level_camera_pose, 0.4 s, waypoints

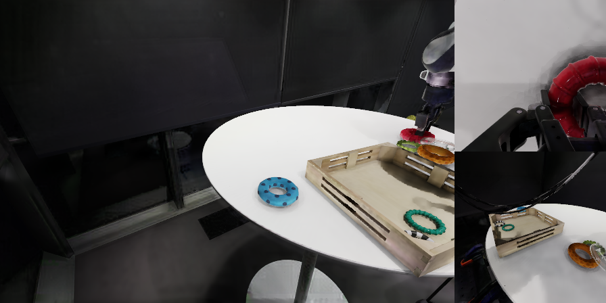R 675 342 709, 0 100 0, -86 0 -50, 29. Camera 360, -2 48 88, 100 4 0
R669585427500600500414500450029

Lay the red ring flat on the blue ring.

R669585429500600500414500449000
